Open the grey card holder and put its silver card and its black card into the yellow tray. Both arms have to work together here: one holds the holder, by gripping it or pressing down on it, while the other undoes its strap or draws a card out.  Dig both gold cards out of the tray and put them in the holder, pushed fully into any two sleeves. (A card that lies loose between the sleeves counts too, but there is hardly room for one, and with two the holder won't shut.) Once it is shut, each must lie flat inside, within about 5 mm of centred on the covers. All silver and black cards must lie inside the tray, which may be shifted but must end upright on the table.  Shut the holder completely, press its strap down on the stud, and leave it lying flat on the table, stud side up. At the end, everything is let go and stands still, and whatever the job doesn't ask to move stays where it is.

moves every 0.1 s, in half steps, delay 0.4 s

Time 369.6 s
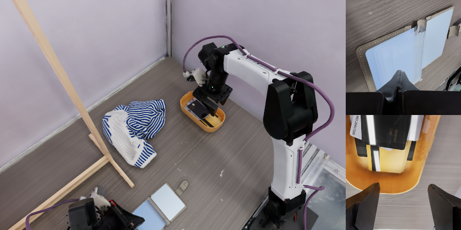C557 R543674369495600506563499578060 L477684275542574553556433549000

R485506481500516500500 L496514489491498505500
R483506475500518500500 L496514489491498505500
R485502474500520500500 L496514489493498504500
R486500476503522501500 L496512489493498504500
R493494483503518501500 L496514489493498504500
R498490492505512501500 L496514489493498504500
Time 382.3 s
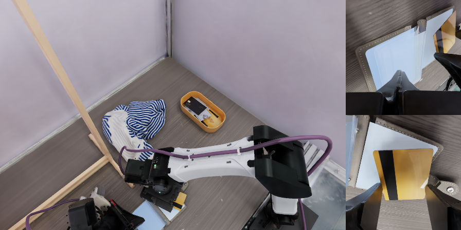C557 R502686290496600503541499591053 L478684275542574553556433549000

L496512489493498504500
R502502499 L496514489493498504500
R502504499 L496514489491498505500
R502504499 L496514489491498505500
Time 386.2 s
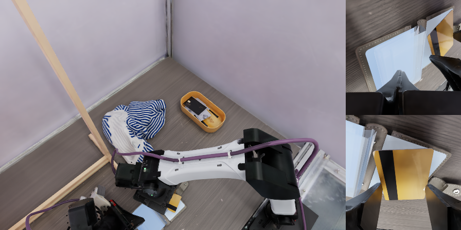C557 R498685288498600504541497591053 L478684275542574553556433549000

R493502492 L496514489493498504500
R492502491 L496514489491498505500
R496502493 L496512489493498504500
R499502494 L496514489493498504500
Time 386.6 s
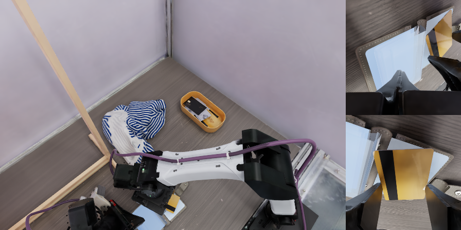C557 R497685288498600504541497591053 L478684275542574553556433549000

R500502496 L496514489491498505500
R501502497 L496514489491498505500
L496512489493498504500
L496512489493498504500
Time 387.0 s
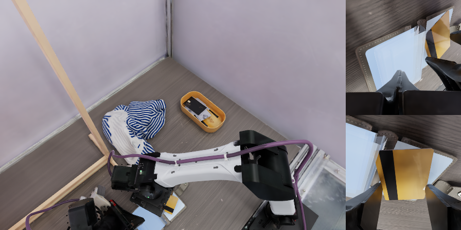C557 R495685287498600504541497591053 L478684275542574553556433549000

L496514489491498505500
L496514489491498505500
L496514489493498504500
L496514489493498504500
L496514489491498505500
R498500497 L496514489491498505500
R493498495 L496512489493498504500
R490498494 L496512489493498504500
R487498494 L496514489493498504500
R493498495 L496514489491498505500
R496498498 L496514489491498505500
L496514489493498504500
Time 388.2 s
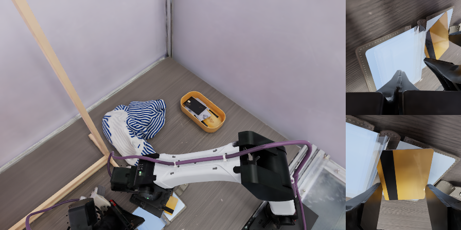C557 R495686286499600504541497591053 L478684275542574553556433549000

L496514489491498505500
L496514489491498505500
L496514489493498504500
L496514489493498504500
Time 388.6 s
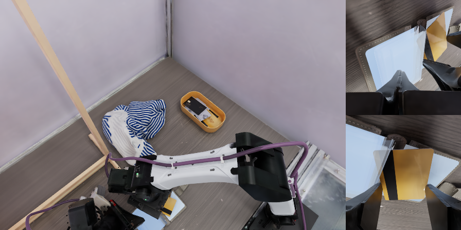C557 R494686286498600504541497591053 L478684275542574553556433549000

L496512489493498504500
L496514489491498505500
L496514489491498505500
R501500502498500501514 L496514489493498504500
L496514489493498504500
R501500502498500501506 L496514489491498505500
R496500500 L496514489491498505500
R497486502 L496512489493498504500
R499472505 L496514489493498504500
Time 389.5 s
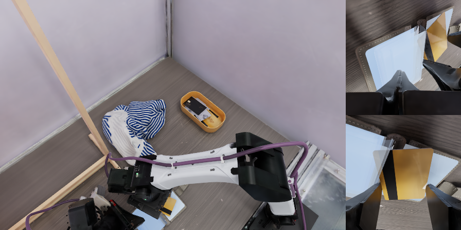C557 R495685286500600505541495591065 L477684275542574553556433549000

R507468508493508511495 L496514489493498504500
R511466512489516520495 L496514489491498505500
R522468518483526531490 L496512489493498504500
R529470522482534536490 L496512489493498504500
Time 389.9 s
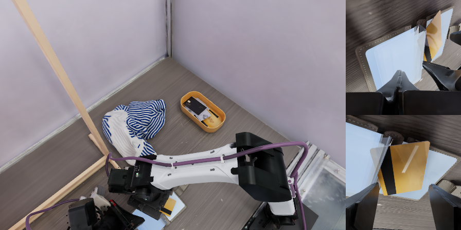C557 R495685286500600504541496591061 L477684275542574553556433549000

R525474523479538540490 L496514489491498505500
R516480521477538544490 L496514489491498505500
R513484518475538545490 L496512489493498504500
R512484516475538545490 L496514489493498504500
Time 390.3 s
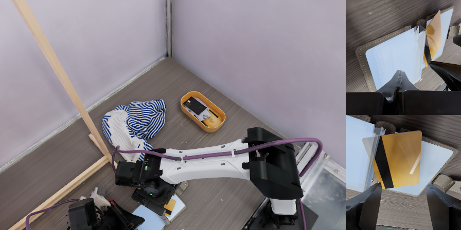C557 R498683287494600499547504588052 L477684275542574553556433549000

R505484513477534544490 L496512489493498504500
R499486510477532544490 L496512489491498505500
R489496504478520538490 L496512489491498505500
R484502500481512534490 L496512489493498504500
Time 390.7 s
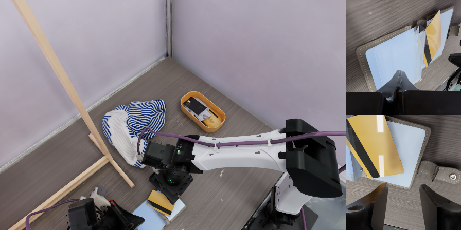C557 R504682291477597491562521576038 L477684275542574553556433549000

R479504496484504528490 L496512489493498504500
R481504495485502527490 L496514489491498505500
R484504496486500524491 L496514489491498505500
R486510496486500524492 L496514489491498505500
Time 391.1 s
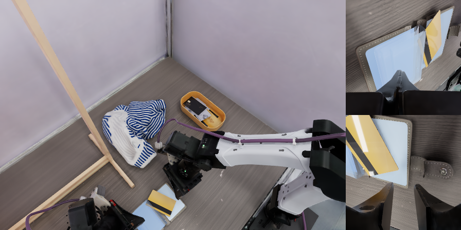C557 R507682292461591486568539562025 L477684275542574553556433549000

R489508497488500519494 L496512489493498504500
R491506496492500514495 L496514489493498504500
R494502497494500510495 L496514489491498505500
R498502497497500506500 L496514489491498505500
